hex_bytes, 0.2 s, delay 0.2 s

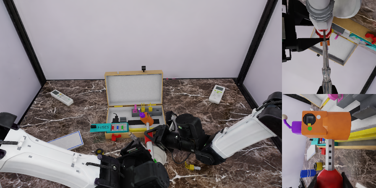R 25 588 450, -77 39 50, 50 86 9, 30. L -20 512 366, 9 25 96, -87 49 -5, 13. Camera 663, -1 65 76, 100 1 0

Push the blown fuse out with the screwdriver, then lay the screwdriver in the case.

800800800800800800D1376A8328547178C3705FFF
